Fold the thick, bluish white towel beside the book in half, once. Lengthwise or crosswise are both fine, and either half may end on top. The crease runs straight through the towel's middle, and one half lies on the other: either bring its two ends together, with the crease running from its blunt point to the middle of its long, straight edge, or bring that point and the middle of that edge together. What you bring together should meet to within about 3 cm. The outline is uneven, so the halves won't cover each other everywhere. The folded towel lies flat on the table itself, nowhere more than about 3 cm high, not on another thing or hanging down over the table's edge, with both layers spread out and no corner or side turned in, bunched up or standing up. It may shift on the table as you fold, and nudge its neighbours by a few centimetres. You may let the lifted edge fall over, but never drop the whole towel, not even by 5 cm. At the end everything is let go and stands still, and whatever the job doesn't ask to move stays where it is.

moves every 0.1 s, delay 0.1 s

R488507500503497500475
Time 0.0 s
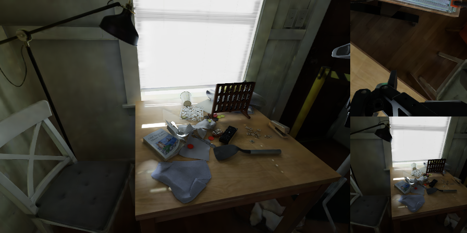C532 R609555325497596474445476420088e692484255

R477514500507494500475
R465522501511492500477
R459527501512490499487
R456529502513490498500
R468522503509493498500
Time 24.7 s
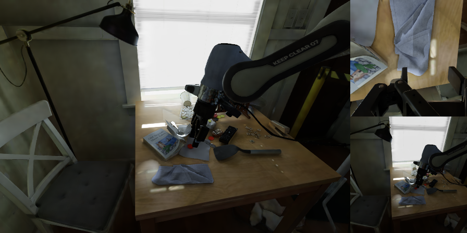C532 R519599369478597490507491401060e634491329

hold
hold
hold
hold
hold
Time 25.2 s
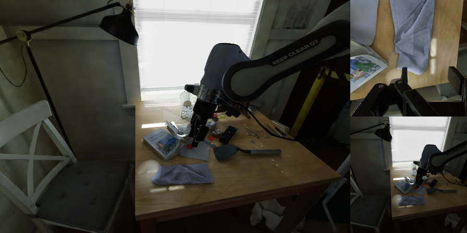C532 R519599369478597490507491401060e634491329

hold
hold
hold
hold
hold
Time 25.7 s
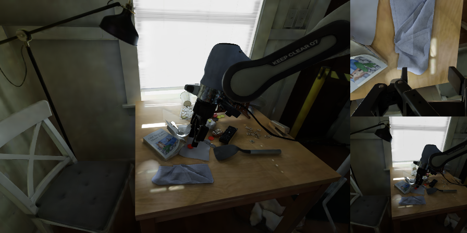C532 R519599368478597490507491401060e634491329

hold
hold
hold
hold
hold
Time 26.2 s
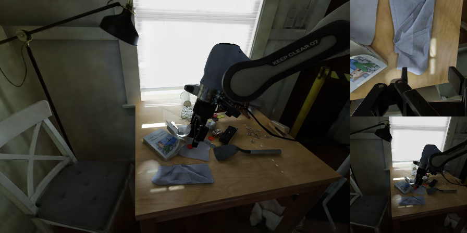C532 R519599368478597490507491401060e634491329

done
